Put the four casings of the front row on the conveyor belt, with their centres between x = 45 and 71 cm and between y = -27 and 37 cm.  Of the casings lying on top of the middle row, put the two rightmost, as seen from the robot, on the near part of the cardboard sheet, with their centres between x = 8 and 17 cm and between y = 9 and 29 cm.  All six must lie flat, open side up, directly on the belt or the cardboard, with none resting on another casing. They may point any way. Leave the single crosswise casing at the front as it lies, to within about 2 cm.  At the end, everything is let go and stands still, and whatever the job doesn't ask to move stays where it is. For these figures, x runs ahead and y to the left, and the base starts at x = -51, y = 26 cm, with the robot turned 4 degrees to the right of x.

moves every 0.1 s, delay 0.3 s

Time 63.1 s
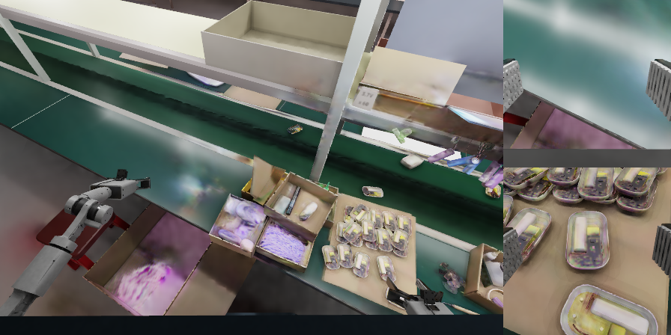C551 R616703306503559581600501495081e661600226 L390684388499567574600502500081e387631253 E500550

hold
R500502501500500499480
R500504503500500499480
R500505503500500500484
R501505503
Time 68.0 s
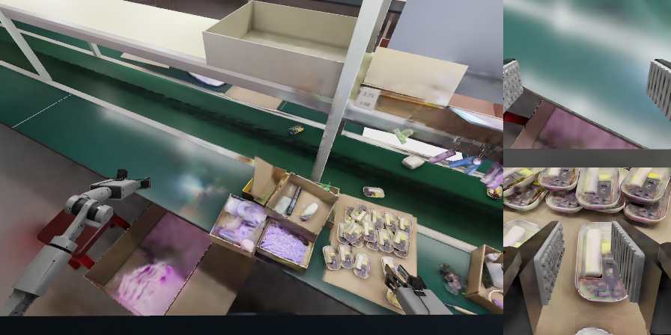C551 R616709315506558581600501492033e657606231 L390684388499567574600502499081e387631253 E500550

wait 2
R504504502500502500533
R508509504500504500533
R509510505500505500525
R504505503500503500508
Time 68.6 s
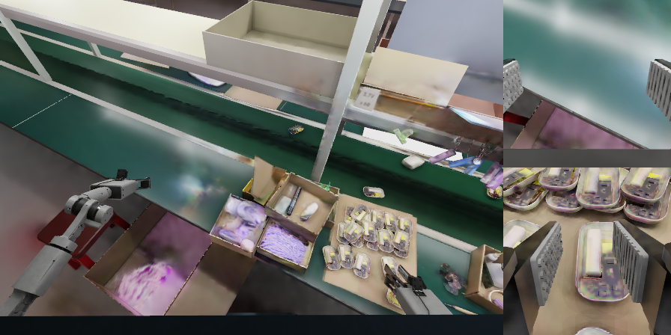C551 R616709315506558581600500492039e656606230 L390684388499567574600502499081e387631253 E500550

R502506502
R503510502
R502513502
R500513501
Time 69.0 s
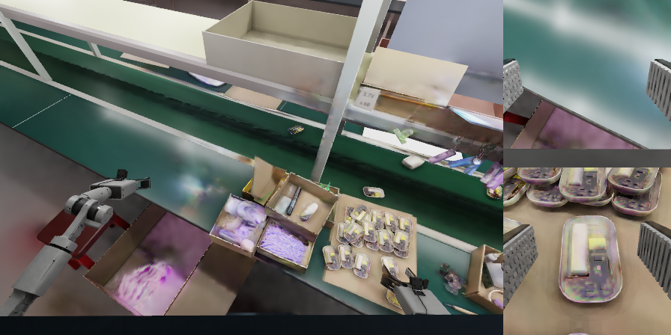C551 R619713316511559580599500487066e654608231 L390684388499567574600502499081e387631253 E500550

R499511500
R499509500
R500509500
R500505500500500500471
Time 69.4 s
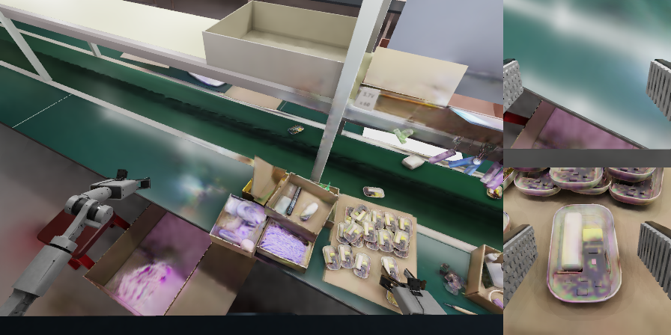C551 R621718317511558580599500486066e652611232 L390684388499567574600502499081e387631253 E500550

R500501501500500500471
R500500501500500500477
R500500500500500500488
R500500500500500500488
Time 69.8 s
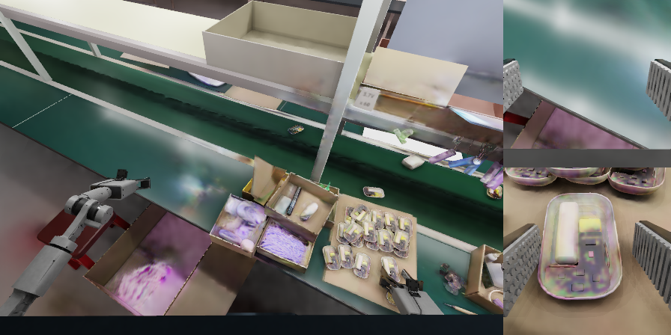C551 R621720317512558580599500486055e650612233 L390684388499567574600502499081e387631253 E500550

R500500500500500500488
R500493500
R500486500
R500474500
R500465499
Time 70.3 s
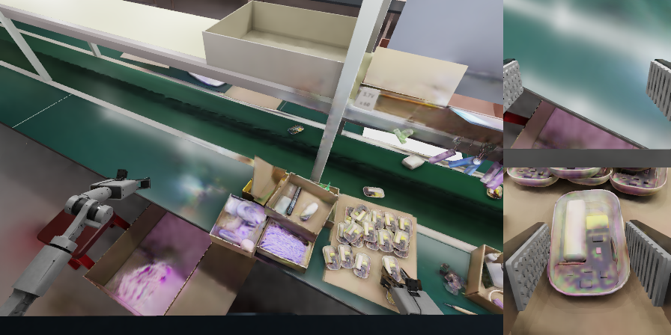C551 R621720317511558580599500486050e651612233 L390684388499567574600502499081e387631253 E500550

R501478499
R501494499
hold
hold
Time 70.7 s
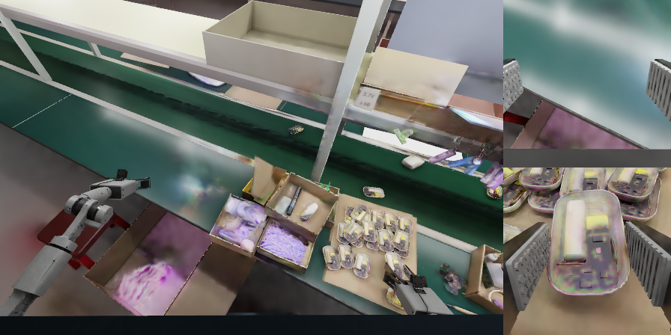C551 R619710317510559580599500487049e655607230 L390684388499567574600502499081e387631253 E500550

hold
R505487509
R509474518
R513466526
R515463530
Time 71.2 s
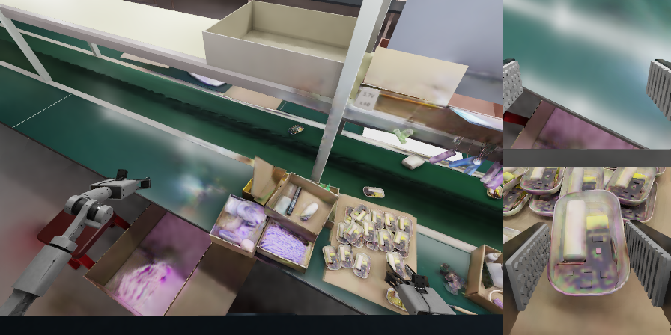C551 R620708317511559580599500487049e657606231 L390684388499567574600502499081e387631253 E500550

R516461533
R516461532
R509477519
R502493506
